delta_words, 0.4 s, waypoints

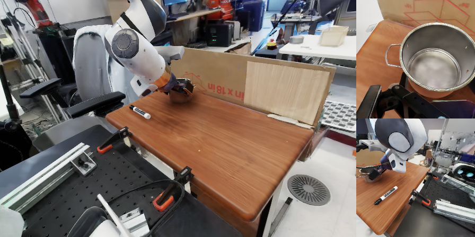R -37 322 685, 28 70 66, 92 1 -39, 84. Camera 356, -6 54 84, 99 11 0

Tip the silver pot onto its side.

R down 8 tipnear 1 cw 1 close 39
